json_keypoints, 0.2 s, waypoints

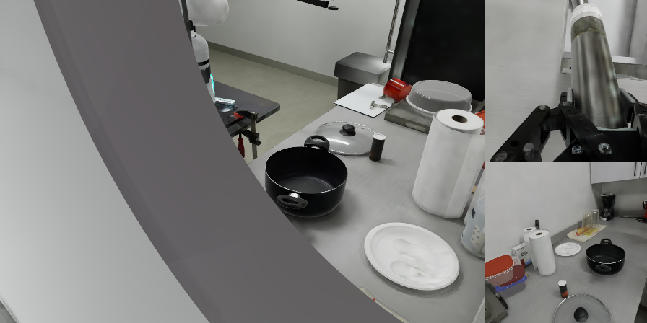R 275 -466 173, -23 -12 -97, -7 99 -10, 51. Camera 1006 -903 781, -54 63 -56, 76 65 0
{"arm": {"points": [302.2, -451.7, 288.6, 277.3, -501.2, 176.4, 272.1, -430.7, 169.0]}}

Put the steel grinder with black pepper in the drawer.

{"arm": {"points": [228.7, -425.9, 300.2, 190.8, -447.4, 187.3, 187.0, -416.4, 187.0]}}
